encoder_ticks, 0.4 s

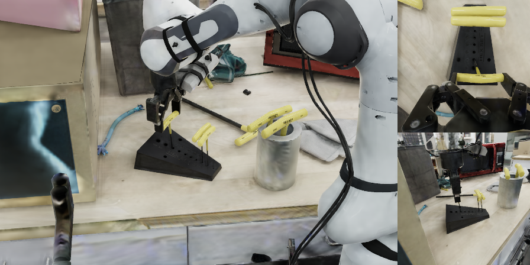R joints 16 12 21 -117 -5 127 -17, 467 345 117, -1 -1 -100, -82 58 0, 79. Camera -706 421 996, 78 -10 -61, -13 -99 0
2227,2184,2293,719,1990,3493,1859,79

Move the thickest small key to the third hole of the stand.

2227,2187,2292,717,1989,3498,1859,39
